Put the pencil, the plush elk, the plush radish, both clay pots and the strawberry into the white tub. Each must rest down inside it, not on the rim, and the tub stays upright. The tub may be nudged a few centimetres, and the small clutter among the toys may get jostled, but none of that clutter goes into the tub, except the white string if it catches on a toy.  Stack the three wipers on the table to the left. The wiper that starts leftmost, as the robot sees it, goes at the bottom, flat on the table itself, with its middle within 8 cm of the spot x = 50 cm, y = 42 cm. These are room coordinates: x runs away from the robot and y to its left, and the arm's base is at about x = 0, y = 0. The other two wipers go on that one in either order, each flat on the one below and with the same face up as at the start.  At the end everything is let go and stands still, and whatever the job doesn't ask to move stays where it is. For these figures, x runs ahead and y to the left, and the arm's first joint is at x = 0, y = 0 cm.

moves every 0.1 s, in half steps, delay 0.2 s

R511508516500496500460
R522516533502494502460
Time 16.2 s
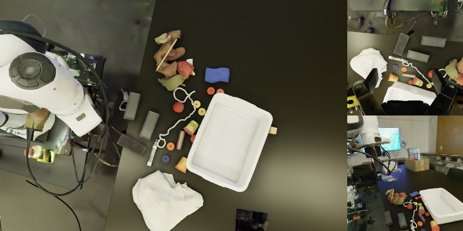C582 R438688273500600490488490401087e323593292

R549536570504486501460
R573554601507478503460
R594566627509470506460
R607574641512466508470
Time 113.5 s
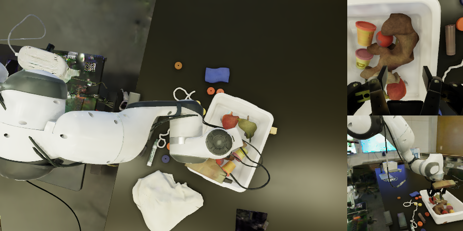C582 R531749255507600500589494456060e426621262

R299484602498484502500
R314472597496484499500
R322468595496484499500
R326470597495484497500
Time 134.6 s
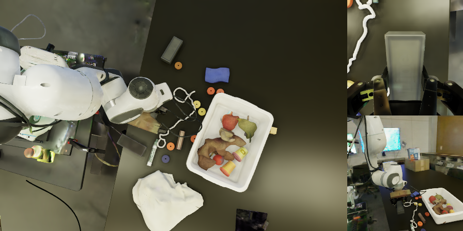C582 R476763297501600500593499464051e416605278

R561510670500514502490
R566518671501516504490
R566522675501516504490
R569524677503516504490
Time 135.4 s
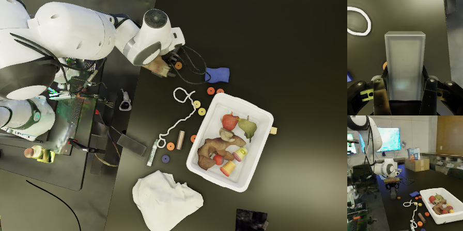C582 R488759348502600500589498454051e421612300

R544580596501508506490
R535594559501508504490
R527588526501506504490
R522578508
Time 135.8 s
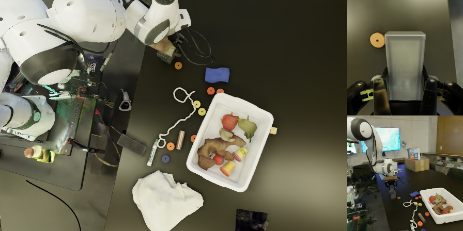C582 R493764367501600500587499452051e425622309

R521554506
R519536507
R518524509
R514518510
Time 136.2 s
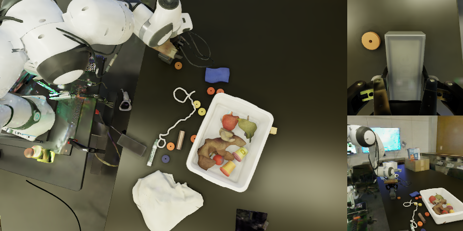C582 R494772368499600500587501450051e429629311

R512518508
R511520506
R509520506
R507516505
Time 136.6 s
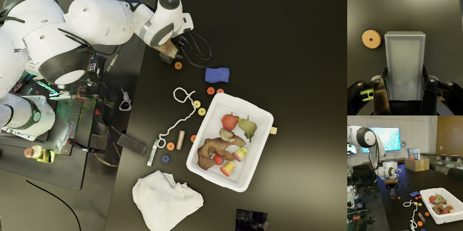C582 R495773369500600500587500450051e429630312

R505510503
R503502504
hold
R500494500
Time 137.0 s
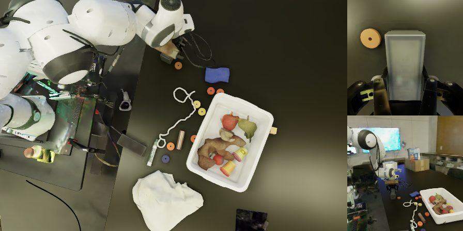C582 R496775369500600500586500450051e430632312

R498496500
R496496499
R496496499
R495496497
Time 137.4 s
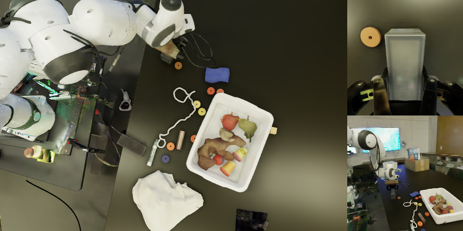C582 R497775369500600500586500449051e430633312

R497496496
R497496496
R497496496
R497496496
R497496496
R497496496
R495498497
R495498497
R495500497
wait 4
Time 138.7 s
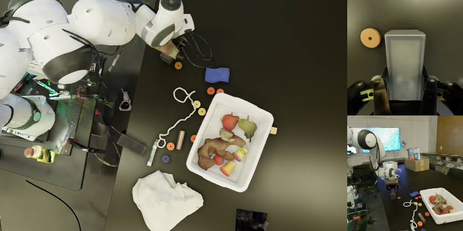C582 R496775369500600500586500449051e430632312

hold
R500500502500500500529
R500500502500500500529
R500478500500500500529
R500456498500500500521
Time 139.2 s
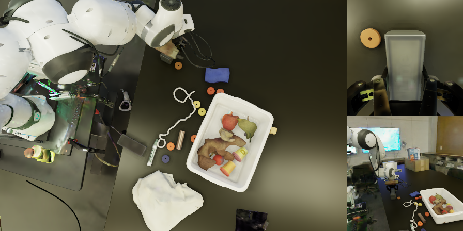C582 R496775369500600500586500449059e429631312

R482436455500512500511
R462424411500524502500
R438438361498540502500
R424454331498552502500
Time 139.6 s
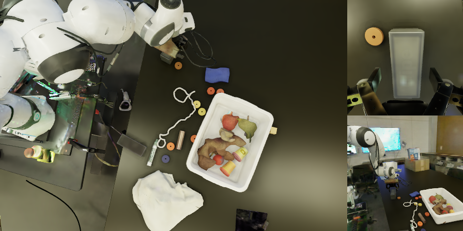C582 R496770367500600501585500447080e428628311

R414474316498564500500
R406484316500570500500
R405488322500576500500
R408488328500578500500
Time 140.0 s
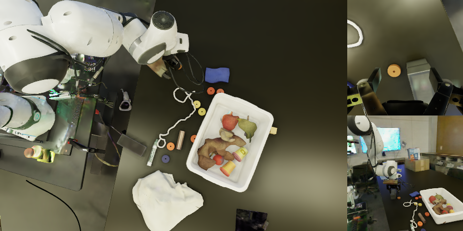C582 R489765344500600500568500427080e423615302

R412486331500580500500
R417484334500582500500
R419484336502582500500
R421486335502582498500
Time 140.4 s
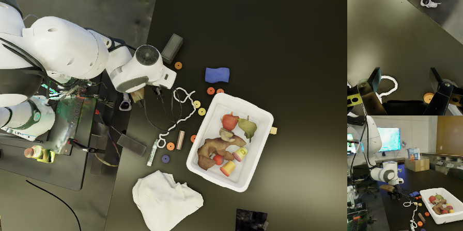C582 R476765316499600500534500406080e417606294

R424488337500578498500
R426488337500576498500
R428492340500570500500
R433496342502566500500
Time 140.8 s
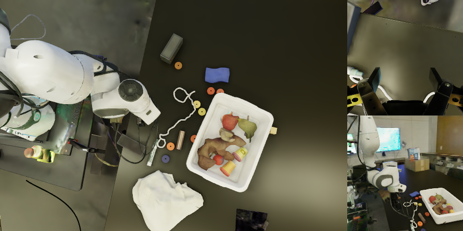C582 R463764285500600500488499401080e412601284

R442514360502554500500
R453530376502544498500
R474544423502526498500
R491556461502510500500
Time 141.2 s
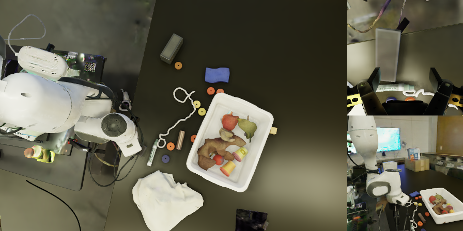C582 R453764264500600500460499408080e409600275

R507548493
R516538507
R524526508
R525518506
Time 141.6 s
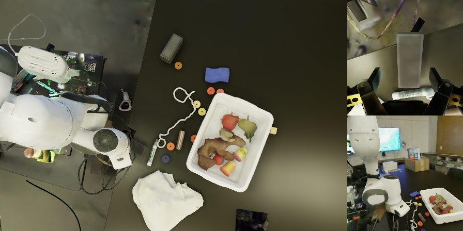C582 R448769256500600499451499413080e411602269

R525514504
R525514504
R521512502
R512512500
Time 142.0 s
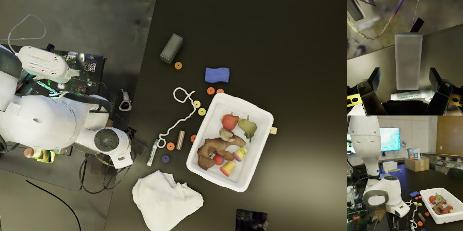C582 R449770256500600500452500412080e413603269

R504508499
hold
hold
R496496501
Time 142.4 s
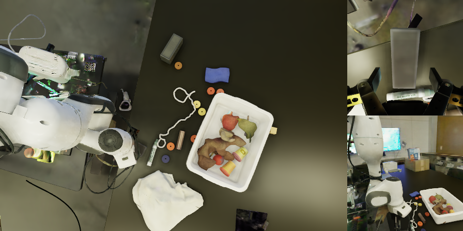C582 R451772256500600500453500412080e414605268

R496494503
R496494503
R496494503
R498494500
R498494500
R498494500
R498494500
R498496500
R498496500
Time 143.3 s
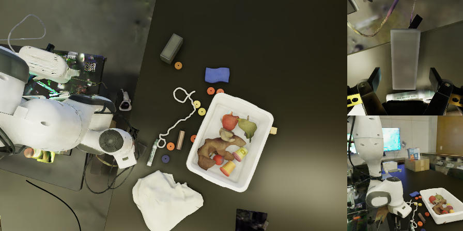C582 R451772256500600501453500412080e415605268

R496498501
R496498501
R496500501
hold
hold
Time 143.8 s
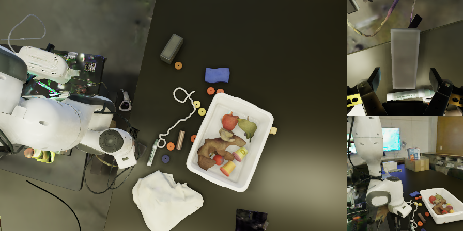C582 R451772256500600501453500412080e414605268

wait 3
R502518500
R500532500
R502544500
R504552499
R508552499
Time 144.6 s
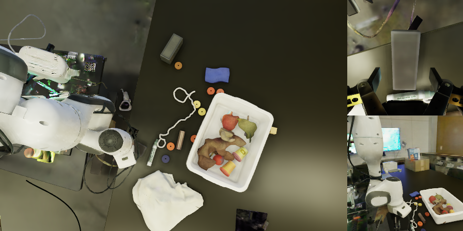C582 R450772257499600501453500412080e415605268

R511550496
R515546495
R515544495
R515542495
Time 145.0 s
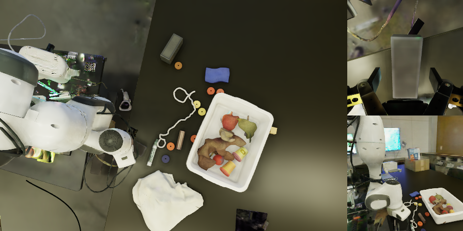C582 R449776257499600501453500412080e418609267

R515540495
R514534497
R514530497
R514524497
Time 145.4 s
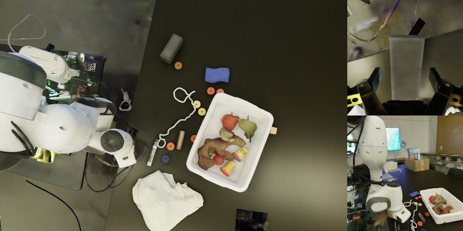C582 R449779257499600501453500412080e420611266

R514522497
R514520497
R514520497
R510518498
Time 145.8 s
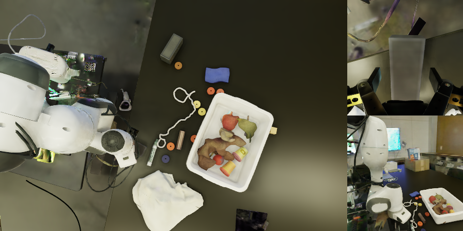C582 R449780257499600501453500412080e421613266

R506514499
R504508499
hold
hold
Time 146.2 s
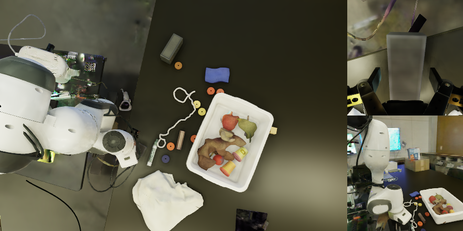C582 R451783256500600500453500412080e423615265

R500496502
R498494502
R498496502
R498496500
R498496500
R498496500
R498496500
R498496500
R498496500
R498496500
R498496500
R498496500
R496496501
R496498501
R496498501
hold
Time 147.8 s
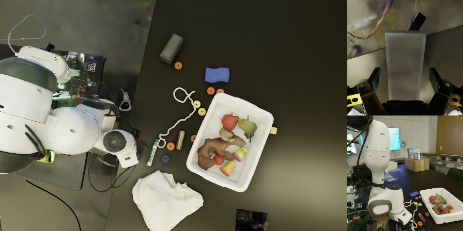C582 R451783256500600500453500412080e423615265

hold
hold
hold
R500500500500500500460
R500500500500500500460
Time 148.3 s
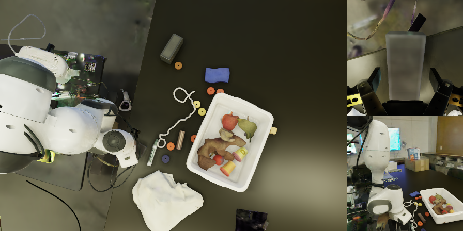C582 R451783257500600500453500412080e423615265

R500500500500500500460
R500500500500500500460
R500500500500500500460
R500500500500500500460
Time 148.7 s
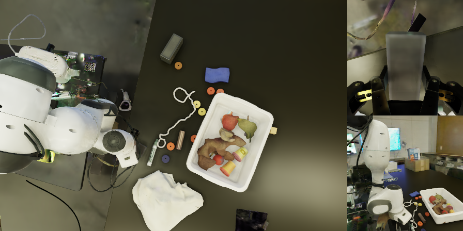C582 R451783257500600500453500412053e423615265

R500500500500500500460
R500500500500500500460
hold
hold
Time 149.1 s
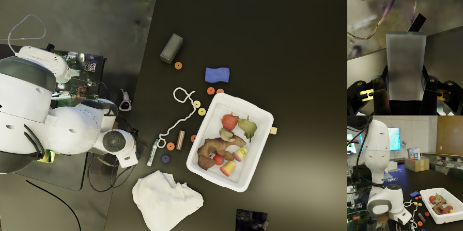C582 R451783257500600500453500412051e422613266

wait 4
R500480500
R500458500
R501408506
R502364512
R515346550500484500490
R528340588500470500490
R541378637498452500490
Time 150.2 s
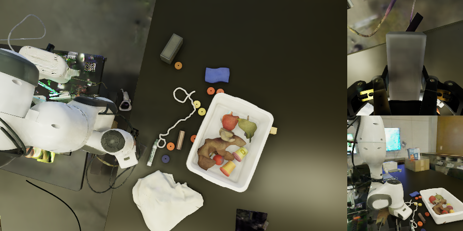C582 R453770257500600501454501411051e414605270

R550418664498442500490
R556460675498434500490
R560488674498430502490
R569504668498426502490
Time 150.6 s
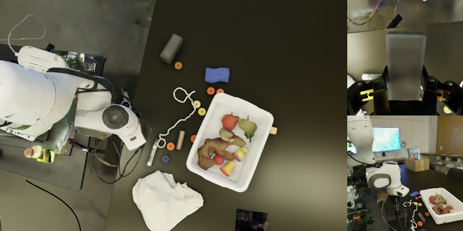C582 R459755275501600501475501403051e401594279

R581510666498424502490
R587514667498420502490
R590520669498416502490
R592522670498416502490
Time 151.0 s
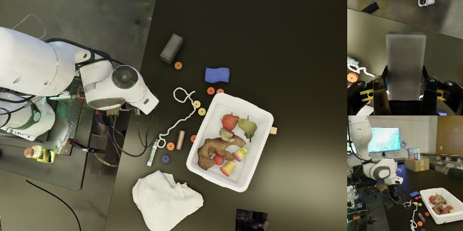C582 R466752302501600501510501400051e402594287

R592526672498416502490
R593526674498418502490
R593528676498420502490
R593532678498426502490
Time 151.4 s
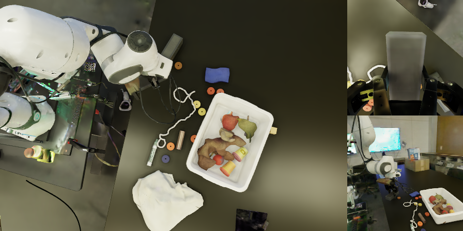C582 R477751327501600501548500412051e408599293

R593536678498432502490
R589552663498442502490
R582566648498450502490
R563586602498464500490
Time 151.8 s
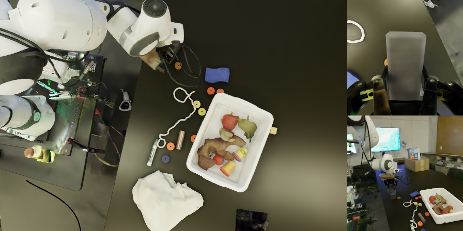C582 R487750353500600501575500434051e416608301

R549600566498478500490
R534596532498486500490
R527584515498490500490
R524560508498492498490
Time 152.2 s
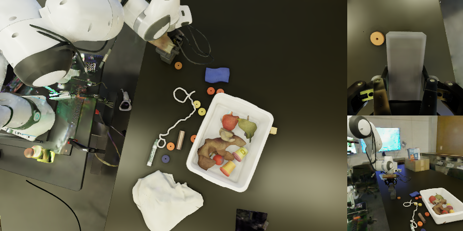C582 R493758368499600501584501446051e424619307

R522540510500492498490
R518528511499492496490
R516522511499492496490
R514522510499494496490
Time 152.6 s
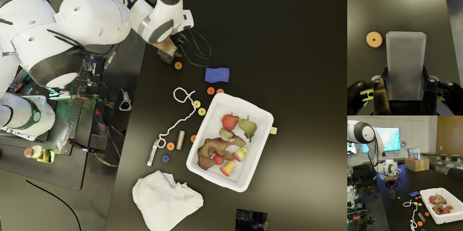C582 R494764368498600501585502447051e427624308

R512524508499494496490
R512524508500494498490
R509518506
R507512505
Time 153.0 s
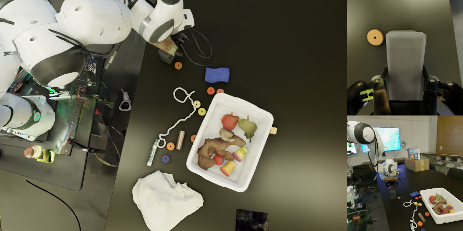C582 R495765368499600500586501448051e427625309

R506504501
hold
R500494498
R498496498
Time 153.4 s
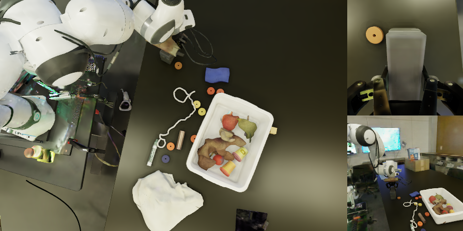C582 R496768369499600500586501450051e428628310

R496496499
R496496499
R496496499
R496496499
R496496499
R496496499
R496496499
R496496499
R496496499
R496496499
R495498497
R493498497
R493498497
R496498499
hold
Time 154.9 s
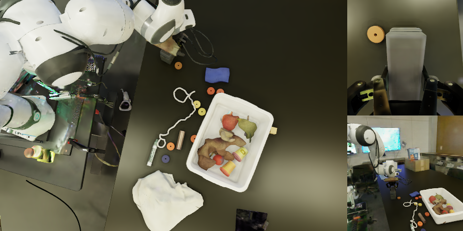C582 R497767369500600500587501450051e428627310

hold
hold
hold
R500502500500502500529
R500502500500502500529
